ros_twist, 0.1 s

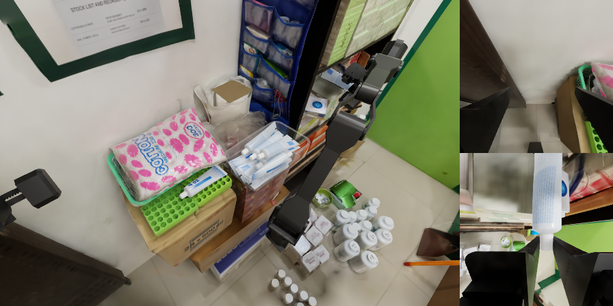R 183 -812 143, 38 -54 -75, -4 -82 57, 13. L 351 227 264, 74 -1 -67, -1 -100 2, 86. Camera -65 10 663, 48 -38 -79, -63 -78 0

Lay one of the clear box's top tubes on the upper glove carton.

right_twist: {linear: {x: 0.011, y: -0.001, z: -0.008}, angular: {x: -0.01, y: -0.02, z: -0.02}}
right_gripper: {position: 0.000}
left_twist: {linear: {x: 0.000, y: 0.000, z: 0.000}, angular: {x: 0.00, y: 0.00, z: 0.00}}
left_gripper: {position: 0.086}
